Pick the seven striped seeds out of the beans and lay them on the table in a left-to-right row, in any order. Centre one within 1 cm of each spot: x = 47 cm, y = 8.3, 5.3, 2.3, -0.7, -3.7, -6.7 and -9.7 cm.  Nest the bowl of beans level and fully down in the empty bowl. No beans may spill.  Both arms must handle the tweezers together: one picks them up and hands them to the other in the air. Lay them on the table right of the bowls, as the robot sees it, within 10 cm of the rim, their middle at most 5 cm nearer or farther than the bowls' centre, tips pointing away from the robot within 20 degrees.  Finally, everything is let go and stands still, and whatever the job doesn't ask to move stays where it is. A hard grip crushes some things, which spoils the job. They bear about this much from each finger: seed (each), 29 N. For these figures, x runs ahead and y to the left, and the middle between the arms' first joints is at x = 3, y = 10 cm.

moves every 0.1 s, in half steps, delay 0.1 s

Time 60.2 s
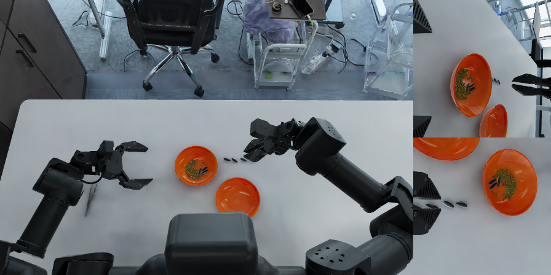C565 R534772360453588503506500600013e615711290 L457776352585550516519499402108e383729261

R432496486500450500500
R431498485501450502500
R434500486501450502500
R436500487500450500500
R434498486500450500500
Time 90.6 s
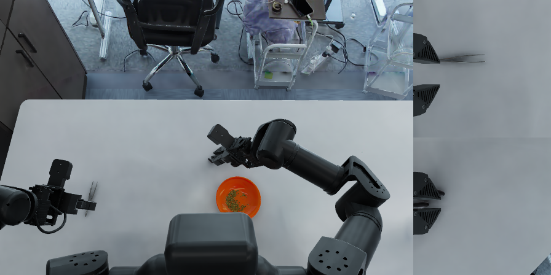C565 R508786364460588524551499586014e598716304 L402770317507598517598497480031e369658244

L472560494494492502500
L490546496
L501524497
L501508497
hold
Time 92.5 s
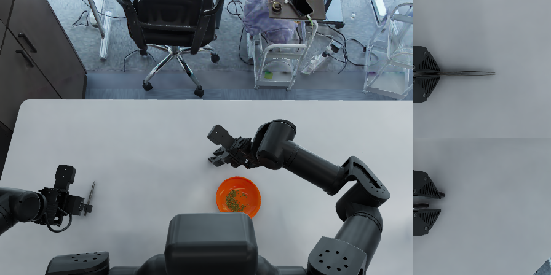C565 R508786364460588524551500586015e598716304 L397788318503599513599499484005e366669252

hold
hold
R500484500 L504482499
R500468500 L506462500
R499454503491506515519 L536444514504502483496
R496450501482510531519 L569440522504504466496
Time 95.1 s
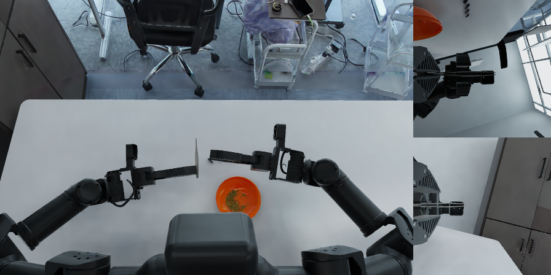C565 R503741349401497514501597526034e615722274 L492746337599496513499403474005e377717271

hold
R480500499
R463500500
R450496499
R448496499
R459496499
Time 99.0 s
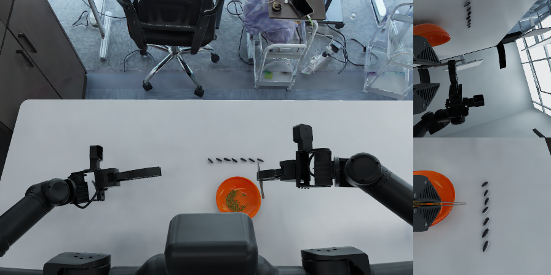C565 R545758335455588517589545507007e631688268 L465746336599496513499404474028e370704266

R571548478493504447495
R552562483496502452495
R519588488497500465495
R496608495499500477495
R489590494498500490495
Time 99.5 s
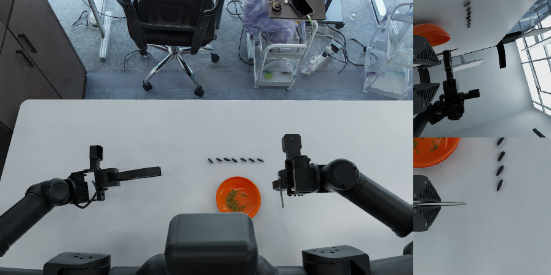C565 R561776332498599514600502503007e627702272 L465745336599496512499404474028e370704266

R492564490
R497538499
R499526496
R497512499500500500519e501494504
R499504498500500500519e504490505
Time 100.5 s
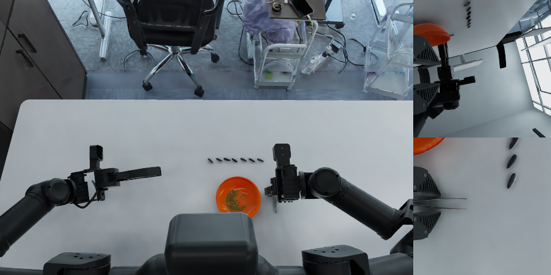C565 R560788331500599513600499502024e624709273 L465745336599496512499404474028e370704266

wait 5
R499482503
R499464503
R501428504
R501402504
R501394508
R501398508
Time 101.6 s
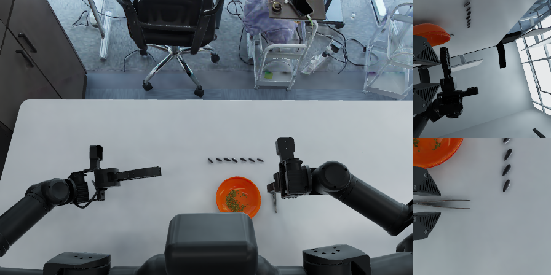C565 R559773330500599512600500502024e625703275 L465745336599496512499404474028e370704266

R501426508e510454513
R502452510e508460510
R502476506
R501492502
hold
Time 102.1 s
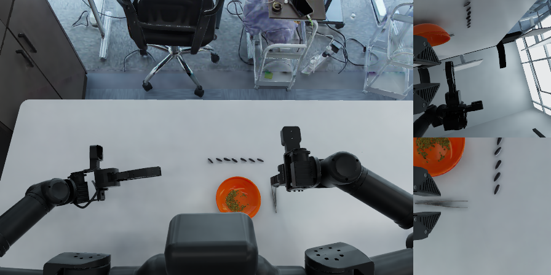C565 R560760331500599513600500502024e627696277 L465745336599496512499404474028e370704266

hold
hold
hold
hold
hold
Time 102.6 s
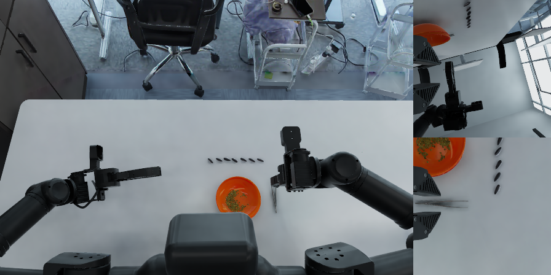C565 R560760331500599513600499502024e627696277 L465745336599496512499404474028e370704266

hold
hold
hold
hold
hold
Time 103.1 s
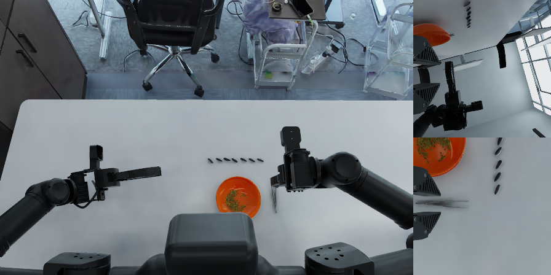C565 R560760331500599513600499502024e627696277 L465745336599496512499404474028e370704266

hold
hold
hold
hold
hold
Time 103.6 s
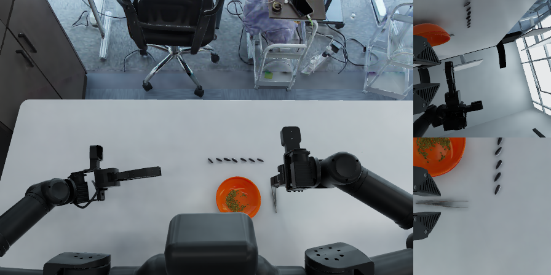C565 R560760331500599513600499502024e627696277 L465745336599496512499404474028e370704266

done
